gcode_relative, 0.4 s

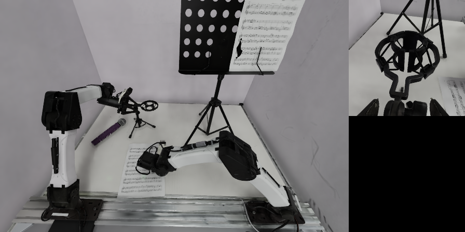R 221 64 14, 62 5 -78, -7 100 1, 33. L 469 235 178, 9 -92 -37, -99 -12 5, 61. Camera -169 14 676, 76 -1 -66, 1 -100 2

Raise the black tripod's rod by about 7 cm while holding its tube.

T1 G91 G1 X-0.1 Y-0.2 Z-0.2 A0.0 B0.0 C-0.1 S0.0
T2 G91 G1 X0.6 Y0.0 Z0.0 A0.0 B-0.4 C0.0 S19.3
